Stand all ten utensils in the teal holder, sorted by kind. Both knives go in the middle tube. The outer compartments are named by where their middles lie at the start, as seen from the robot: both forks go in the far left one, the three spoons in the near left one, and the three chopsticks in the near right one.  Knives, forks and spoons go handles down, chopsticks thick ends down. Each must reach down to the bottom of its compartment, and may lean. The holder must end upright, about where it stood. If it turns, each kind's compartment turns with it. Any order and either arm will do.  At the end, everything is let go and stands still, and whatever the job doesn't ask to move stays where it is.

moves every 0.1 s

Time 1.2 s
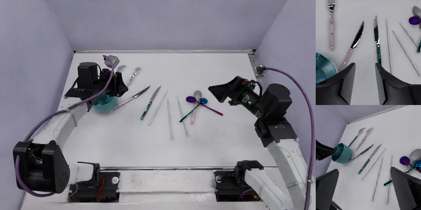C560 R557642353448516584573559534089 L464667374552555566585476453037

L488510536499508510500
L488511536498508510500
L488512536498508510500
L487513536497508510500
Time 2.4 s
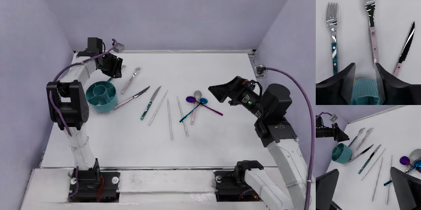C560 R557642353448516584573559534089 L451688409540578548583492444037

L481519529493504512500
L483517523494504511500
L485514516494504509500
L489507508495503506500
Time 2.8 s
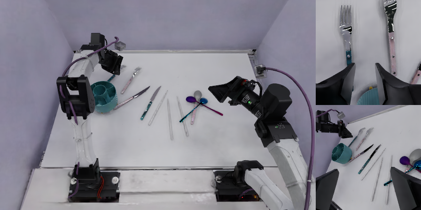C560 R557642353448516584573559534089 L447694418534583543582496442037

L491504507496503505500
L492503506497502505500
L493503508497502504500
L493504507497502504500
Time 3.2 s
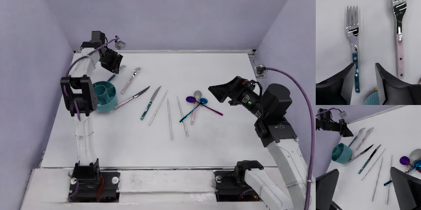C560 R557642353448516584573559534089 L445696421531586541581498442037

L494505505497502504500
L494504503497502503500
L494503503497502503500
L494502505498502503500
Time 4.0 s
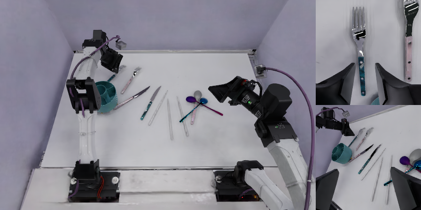C560 R557642353448516584573559534089 L444699424528588538581499441037

L498497498
L498497498
L498497499
L499496499
L499496500
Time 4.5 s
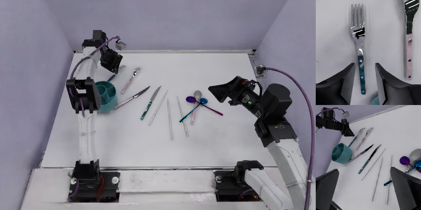C560 R557642353448516584573559534089 L443699423528589537580499440037

L500496502
L500496502
L500496503
hold
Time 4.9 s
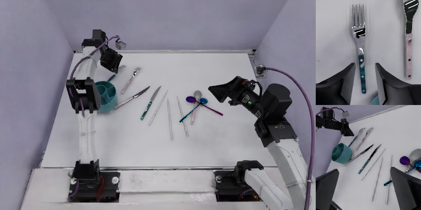C560 R557642353448516584573559534089 L443698424528588537580500440037

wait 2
L500502499
L500502499
L499510504
L497517508499498500500
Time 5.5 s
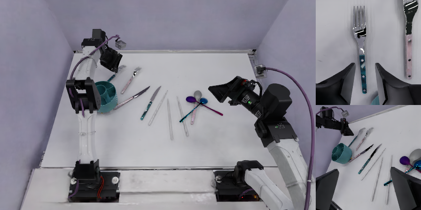C560 R557642353448516584573559534089 L443697424528588538580500440037

L497517508
L497522504
L498522499497499500500
L499519500
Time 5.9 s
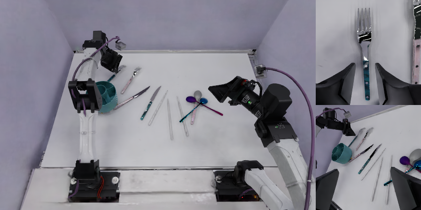C560 R557642353448516584573559534089 L442702426528588538580500441037

L500518500
L500517502
L500515503
L500514503
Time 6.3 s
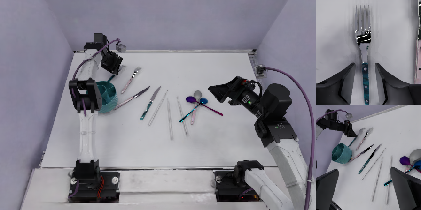C560 R557642353448516584573559534089 L442706426528589537580500441037

L500515502
L500513502
L500509504
L500505504
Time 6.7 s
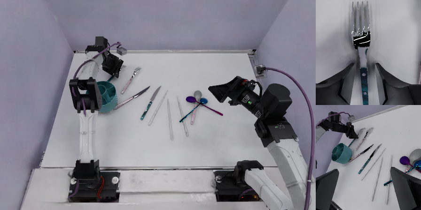C560 R557642353448516584573559534089 L442710426528589536580499441037

L500501504
L500501502
hold
hold
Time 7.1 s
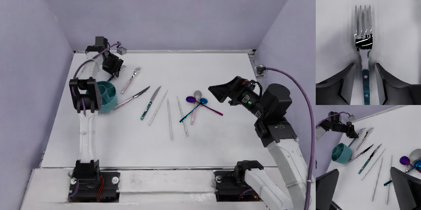C560 R557642353448516584573559534089 L442710427528588538580500441037

hold
L501503499
L500505499
L500505499
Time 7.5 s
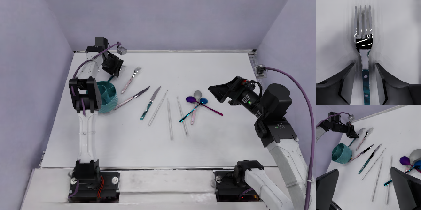C560 R557642353448516584573559534089 L442710427528588538580500441037

L500505499
L500505499
L500505499
L500505499
L500505499
L500504499
L500504499
L500504499
L500504499
L500504499
L500504499
L500504499
L500504499499500500464
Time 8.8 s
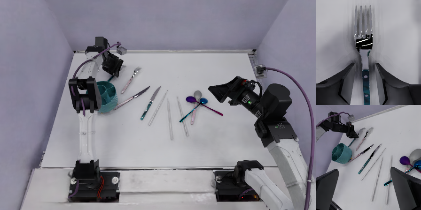C560 R557642353448516584573559534089 L442710427528588538581500441031

L500504499499500500464
L500504499499500500476
L499504499499500500489
L499504499499500500489
L499504499499500500489
L499503499
L500503499
L499503499
L499503499
L498488500500500500490
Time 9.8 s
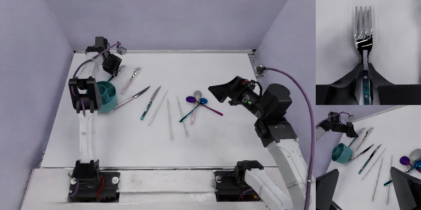C560 R557642353448516584573559534089 L442710427528588539581500441012

L497474501501500499490
L492461504505499497490
L487449506509499495490
L482438510515499491490
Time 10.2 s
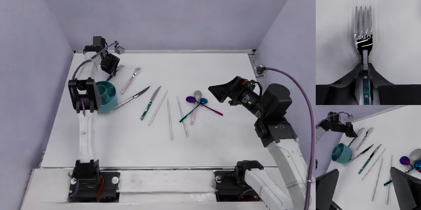C560 R557642353448516584573559534089 L440710427528588538582499442012

L480427515520500488490
L488428516520501489490
L498429521521502492490
L504421516522504493490
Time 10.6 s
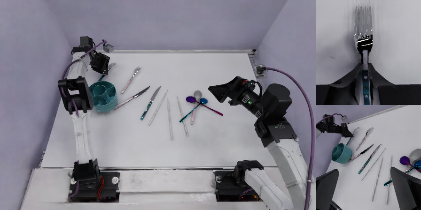C560 R557642353448516584573559534089 L429707427531584544585495448012

L512426512519505494490
L513428511518505495490
L511430516518504496490
L505425511520504495490
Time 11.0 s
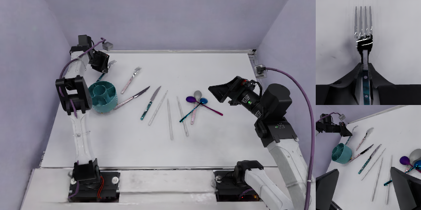C560 R557642353448516584573559534089 L430703428534582546584495446012

L503419498518503495490
L505420498517503495490
L504420505518503497490
L507428513518504497490
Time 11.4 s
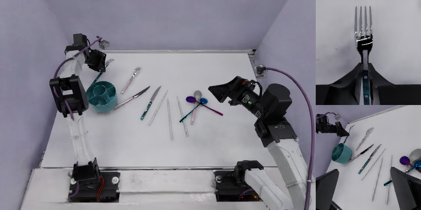C560 R557642353448516584573559534089 L428697425535580549585495447012

L508432501515504497490
L510429487512505499490
L510430487512505499490
L511429494513505499490
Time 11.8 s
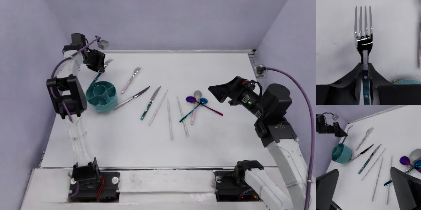C560 R557642353448516584573559534089 L428693421535580549585495447012

L510428489512504500490
L512433477507504501490
L514432464504505502490
L511435471506504502490
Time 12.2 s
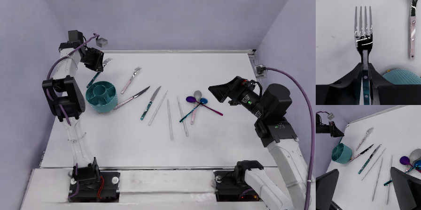C560 R557642353448516584573559534089 L429686416535581547584495446012

L512435469506504503490
L514440465505504504490
L517444458504504503490
L519443453505504502490
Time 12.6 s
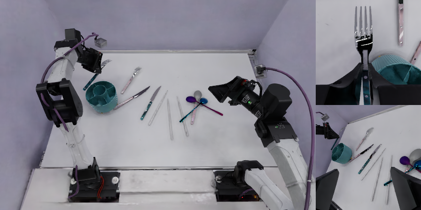C560 R557642353448516584573559534089 L429680408534583545584495446012

L521441453509504500490
L521441455513503499490
L522444457516502497490
L523446461519502496490
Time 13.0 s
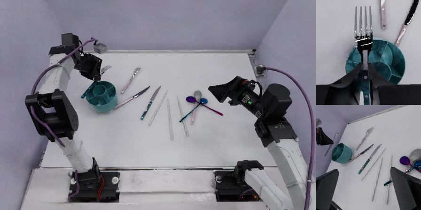C560 R557642353448516584573559534089 L433673390534583544584495446012

L525447466522502493490
L526447468525501491490
L529448469527502488490
L530448469529502487490
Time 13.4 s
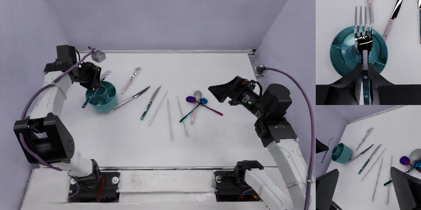C560 R557642353448516584573559534089 L436669377535578552585497447012

L530448469531502485490
L530449470533501484490
L524454482528502487490
L523455486527502487490
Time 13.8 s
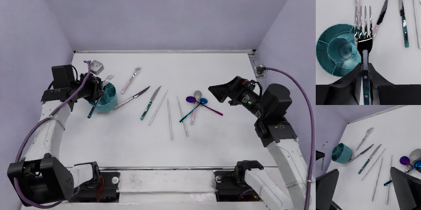C560 R557642353448516584573559534089 L443663365542561567586498448012

L521456489526502488490
L521463483525502488490
L518462487522503490490
L517459491522503491490
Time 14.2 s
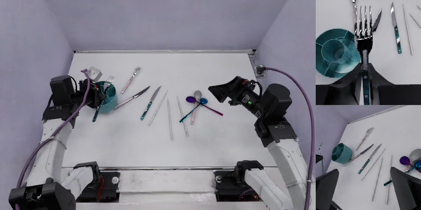C560 R557642353448516584573559534089 L446661360545549575586497450012

L515461493521504492490
L514468490519503492490
L514467489518504493490
L513465491518504494490
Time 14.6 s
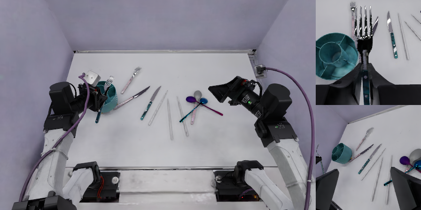C560 R557642353448516584573559534089 L448659357547541579587496450012

L513466492518504495490
L512469491517503495490
L512470490516503495490
L511470493515504496490
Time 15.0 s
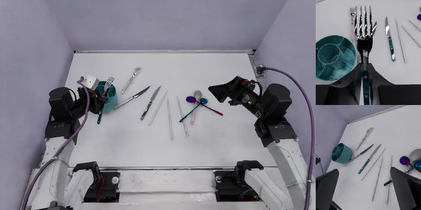C560 R557642353448516584573559534089 L449658355547534581587496451012

L509471496514504497490
L508473497512504498490
L508474497511504498490
L509474496511504499490
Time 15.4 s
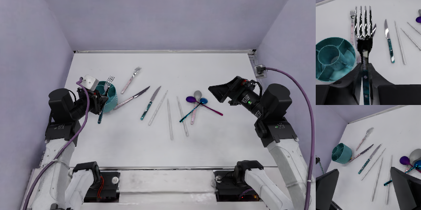C560 R557642353448516584573559534089 L449657355547532582587496451012

L508474497511504499490
L507477497510504499490
L506484498507503499490
L504493500503502499490
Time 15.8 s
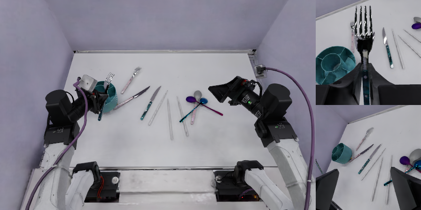C560 R557642353448516584573559534089 L451651354550524583586500449012

L501499500
hold
L500502500
L499503500
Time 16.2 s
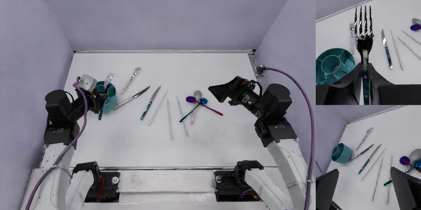C560 R557642353448516584573559534089 L451650354551523583585500448012

L499503500
L499502500
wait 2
L493500511499499499490
L486499522499499497490
L479497531500499495490
L476491537501499494490
L478478538505500494490
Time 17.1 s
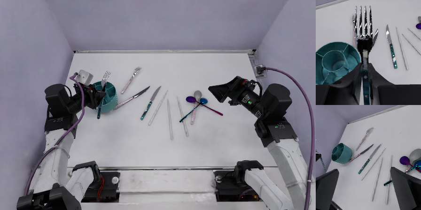C560 R557642353448516584573559534089 L445658362550529582587489451012

L481468538509501495490
L480465538510501496490
L479470538509501495490
L478474538507501495490
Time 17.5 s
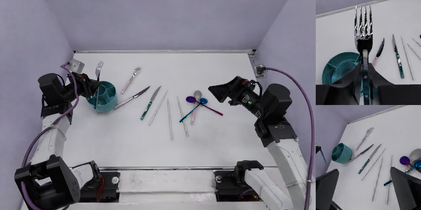C560 R557642353448516584573559534089 L438654373550524583586485452012

L479475538506501495490
L479475538506501495490
L478475537506500495490
L479476534506500495490
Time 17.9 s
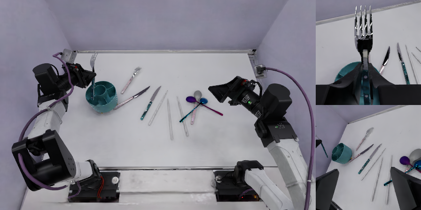C560 R557642353448516584573559534089 L432653384551521583586479453012

L481478530505500496490
L484478526505500497490
L489479518505501498490
L490481515505501498490
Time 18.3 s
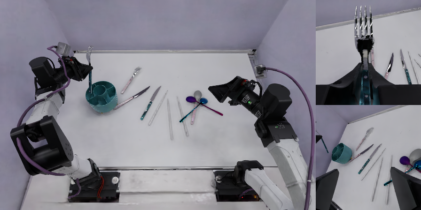C560 R557642353448516584573559534089 L428652391551519584585476453012

L491482513505500499490
L490483513504500499490
L490483513504500500490
L490483512504500500490
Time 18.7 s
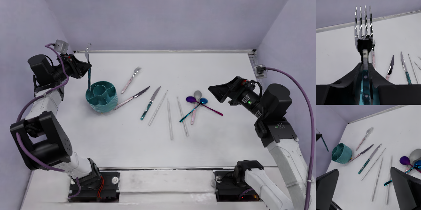C560 R557642353448516584573559534089 L426651394552517584584474453012

L491484512504500500490
L491485511504500499490
L492486510504500500490
L493485508504500500490
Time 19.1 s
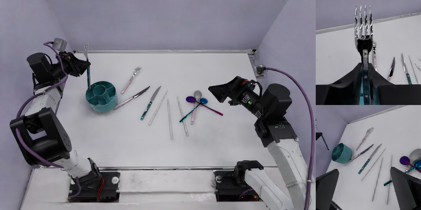C560 R557642353448516584573559534089 L425651397552517584584472454012

L494485506504500501490
L495484505504500501490
L495485504504500501490
L495486504504500501490
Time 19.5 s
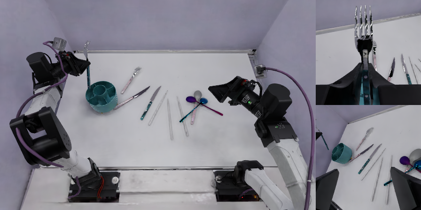C560 R557642353448516584573559534089 L425651397552516584584472454012

L495486504504500501490
L496487503504500502490
L498492502
L500497501
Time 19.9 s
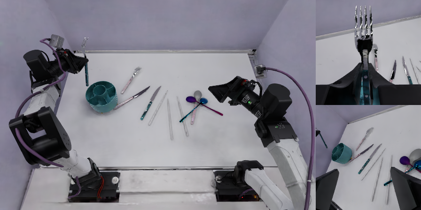C560 R557642353448516584573559534089 L424647398552514584584475453012

hold
hold
L500515498
L499530497
L500533496
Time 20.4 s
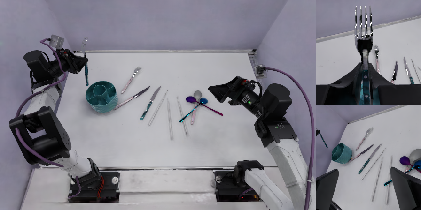C560 R557642353448516584573559534089 L423648398552513585584476452012

L500547494
L500551493
L500541493
L500542493
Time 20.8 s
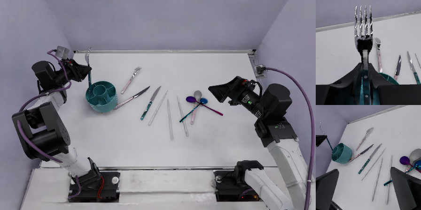C560 R557642353448516584573559534089 L423661397552514584584474453012

L500537494
L501537493
L501530493
L501526493
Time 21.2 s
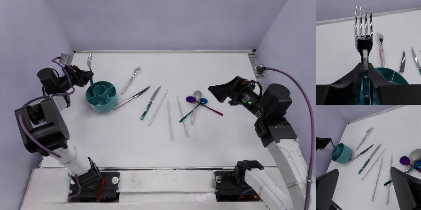C560 R557642353448516584573559534089 L423669397552514584584475453012

L501522493
L501523493
L502526492
L502524492
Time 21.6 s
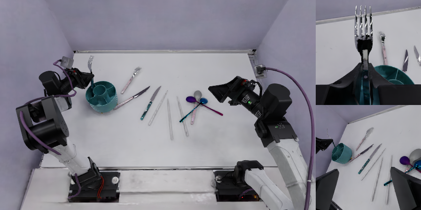C560 R557642353448516584573559534089 L423673396552513585584476452012

L502522492
L502519492
L502519492
L502520492
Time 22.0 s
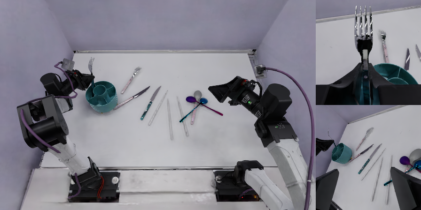C560 R557642353448516584573559534089 L422675396552512585584477452012

L503519492
L503518492497500499490
L503515492497500499490
L502513492497500499490
